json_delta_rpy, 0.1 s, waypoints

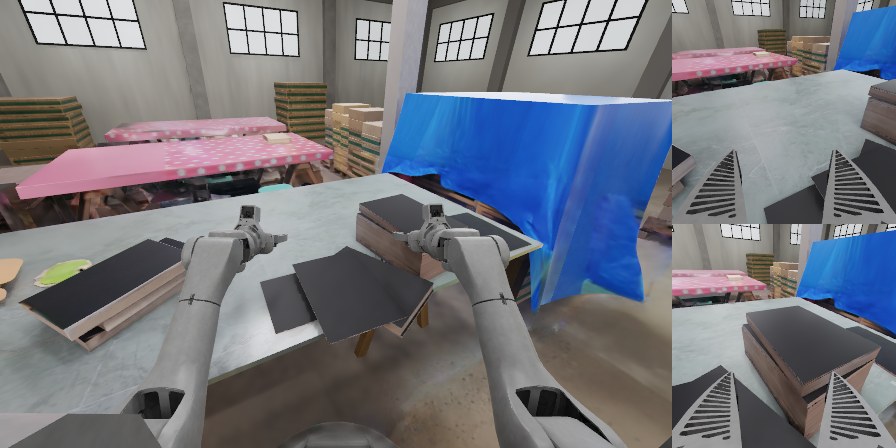R 520 -244 227, 90 -3 -43, -2 -100 3, 119. L 520 235 217, 90 1 -44, 0 -100 -1, 119. Base. Camera -236 25 665, 88 -2 -47, -1 -100 1

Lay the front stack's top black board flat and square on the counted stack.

{"right": {"position": {"x": 0.0, "y": 0.0, "z": 0.3}}, "left": {"position": {"x": 0.0, "y": 0.0, "z": 0.2}}, "base": {"forward": 10.0, "left": -2.0, "turn_left": -0.9}}
